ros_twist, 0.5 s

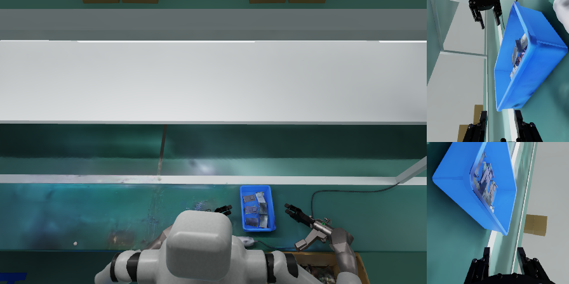R 292 -388 104, 65 67 -37, 27 25 93, 40. L 287 -103 95, 45 -88 -14, -23 4 -97, 40. Camera -92 -38 1292, 54 1 -84, 1 -100 0

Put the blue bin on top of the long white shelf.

right_twist: {linear: {x: -0.003, y: 0.011, z: -0.017}, angular: {x: -0.12, y: -0.16, z: 0.41}}
right_gripper: {position: 0.039}
left_twist: {linear: {x: -0.005, y: -0.030, z: -0.012}, angular: {x: 0.41, y: -0.25, z: -0.06}}
left_gripper: {position: 0.039}
